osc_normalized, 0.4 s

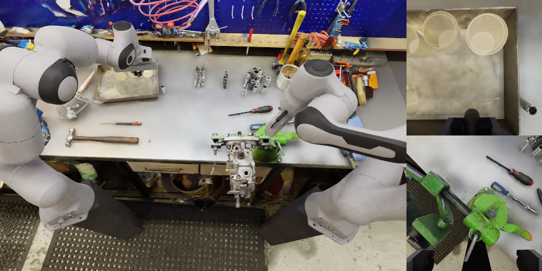R 226 -285 320, 0 3 -100, 71 -70 -2, 78. L 586 319 139, 4 2 -100, 14 -99 -1, 12. Camera -218 -17 1077, 45 1 -89, 3 -100 1

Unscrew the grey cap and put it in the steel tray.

[0.000, 0.000, 0.000, 0.000, 0.000, 0.000, -0.99, 0.048, 0.025, -0.011, 0.008, 0.017, 0.001, 1.00]
